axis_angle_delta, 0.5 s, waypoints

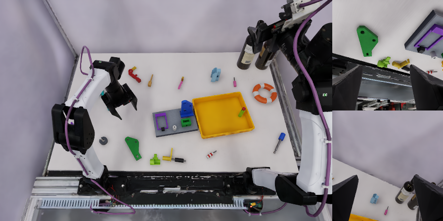R 327 -245 566, 94 34 8, 30 -92 26, 84. L 286 205 147, -3 -10 -99, 56 -83 6, 66. Camera -170 12 970, 49 3 -87, 1 -100 -3

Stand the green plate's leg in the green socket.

right position: 0.0 0.0 0.0
left position: -6.6 0.2 -10.3; rotation: -0.32 0.93 -0.19 11.7; gripper: 6.6
